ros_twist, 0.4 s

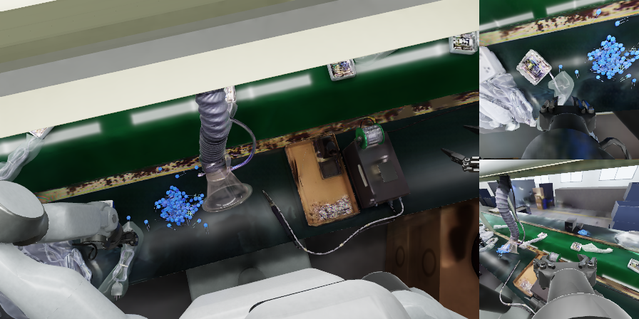R 292 -570 382, 70 41 -58, 48 -87 -4, 89. L 251 358 68, -17 6 -98, -14 -99 -4, 43. Camera 171 12 1235, 22 -5 -97, -24 -97 0

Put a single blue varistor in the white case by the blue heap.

right_twist: {linear: {x: 0.000, y: 0.000, z: 0.000}, angular: {x: 0.00, y: 0.00, z: 0.00}}
right_gripper: {position: 0.089}
left_twist: {linear: {x: 0.133, y: -0.102, z: -0.048}, angular: {x: -0.06, y: -0.36, z: 0.69}}
left_gripper: {position: 0.025}
